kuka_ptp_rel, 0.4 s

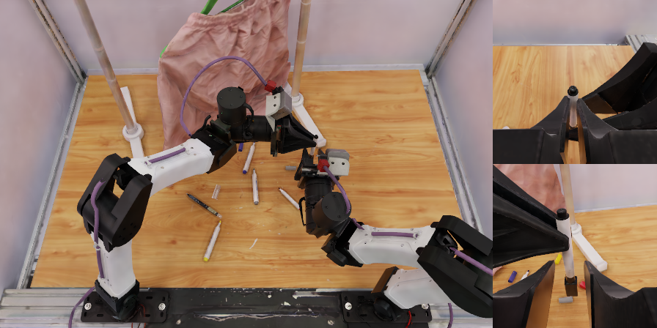R joints 52 76 19 68 54 -4, 303 -139 210, 99 -3 11, -2 -99 -10, 32. L joints -39 109 75 33 53 -1, 312 -130 251, -5 -100 -1, -100 5 3, 8. Camera -171 -9 979, 50 3 -86, 0 -100 -3

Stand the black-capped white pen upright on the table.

R: PTP_REL {A1 -0.12, A2 0.15, A3 0.22, A4 -0.69, A5 0.04, A6 0.48}
R: GRIP(33.9)
L: PTP_REL {A1 0.12, A2 0.28, A3 0.15, A4 0.25, A5 0.05, A6 0.52}
L: GRIP(0.0)
